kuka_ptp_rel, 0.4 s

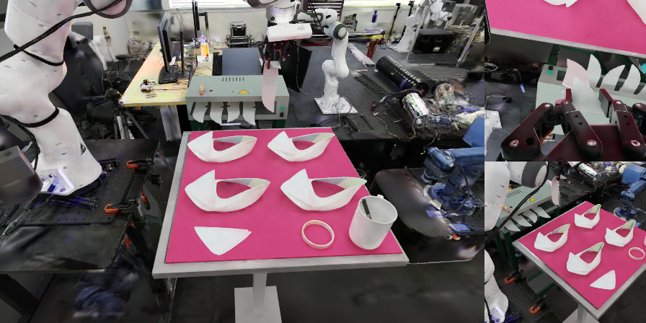R joints -1 37 29 -75 -3 113 -77, 682 302 295, 0 25 -97, -99 -16 -4, 42. Camera 531 -680 632, 2 78 -63, 100 -4 0

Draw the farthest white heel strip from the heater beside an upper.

PTP_REL {A1 0.07, A2 0.12, A3 -0.02, A4 0.15, A5 -0.06, A6 -0.02, A7 0.01}
GRIP(1.9)
